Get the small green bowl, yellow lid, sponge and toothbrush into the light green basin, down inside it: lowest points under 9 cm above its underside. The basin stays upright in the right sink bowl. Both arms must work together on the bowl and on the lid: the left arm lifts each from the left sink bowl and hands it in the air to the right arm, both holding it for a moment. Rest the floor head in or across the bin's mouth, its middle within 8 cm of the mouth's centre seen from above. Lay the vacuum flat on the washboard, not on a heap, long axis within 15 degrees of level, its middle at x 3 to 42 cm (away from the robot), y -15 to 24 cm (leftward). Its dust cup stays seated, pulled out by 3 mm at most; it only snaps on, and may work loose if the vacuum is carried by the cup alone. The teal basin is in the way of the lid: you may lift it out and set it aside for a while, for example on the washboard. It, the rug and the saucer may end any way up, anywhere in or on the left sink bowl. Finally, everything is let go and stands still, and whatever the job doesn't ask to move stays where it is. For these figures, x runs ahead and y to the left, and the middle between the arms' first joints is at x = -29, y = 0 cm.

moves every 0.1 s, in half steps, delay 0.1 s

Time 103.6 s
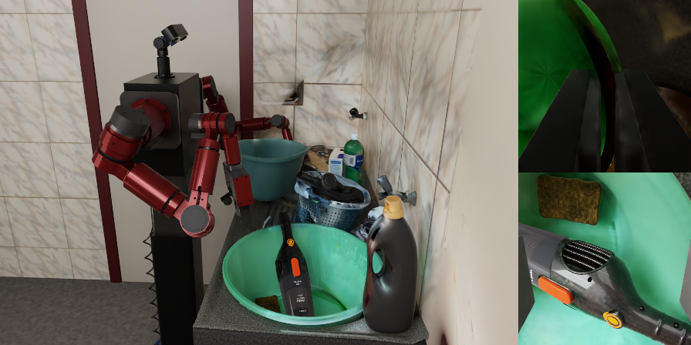C520 R493638529515599502474502596054e463626502 L554680734524588459406532513004e472630774

L515378517523520497496
R510492515506502499500e500474469 L516374514522520496496
R519484524509504496500e507468470 L516374514522520496496
R538466537515506490500 L517376503521522494496e559410502
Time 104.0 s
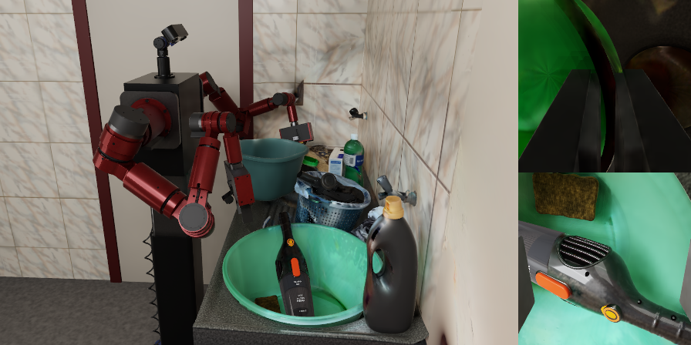C520 R495636531517599505475500597054e464622500 L555654737519594472410528534004e485615777

R555454562524508486500 L522372491521524492496e560408490
R565444573528510484500 L526378471520524490496
R570440577530508483500 L530384447515524486496
R571440581530508483500 L530404425510524484496
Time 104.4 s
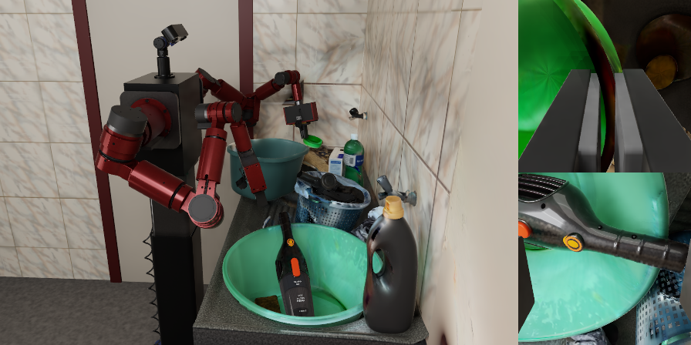C520 R509625546529593523481483597054e470618505 L560629731520596482420527554004e497599771

R570444582530510483500e526488547 L531418409505524484496
R569448584530510483500e520498555 L531438395502524486496
R569450593531508482500 L531450388499522485496
R568456596529508481500 L525460385500524482496
